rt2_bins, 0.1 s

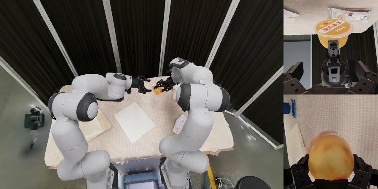R 534 -215 171, -1 74 -67, 0 -67 -74, 63. L 526 -149 242, 0 -92 -40, 100 -1 2, 85. Camera -193 -41 1203, 56 -3 -83, -10 -99 -3

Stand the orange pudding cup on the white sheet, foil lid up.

0 128 128 128 128 128 128 184 128 128 128 128 128 128 0
